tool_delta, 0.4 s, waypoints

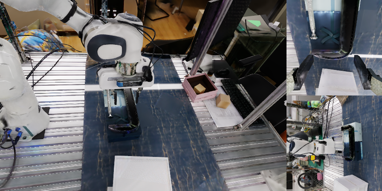R 18 563 462, 4 99 -15, 98 0 21, 74. Camera 773, 12 74 66, 99 -15 0

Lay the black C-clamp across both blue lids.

done
